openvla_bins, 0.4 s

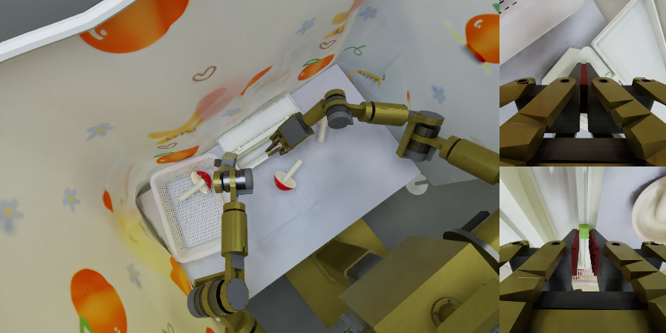R 80 -58 1259, -51 43 75, 53 84 -12, 11. L -63 -25 1259, 7 -19 98, 19 -96 -20, 0. Camera 1334, 0 -15 -99

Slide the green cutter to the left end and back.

143 118 130 132 135 125 21 128 128 128 128 128 128 0
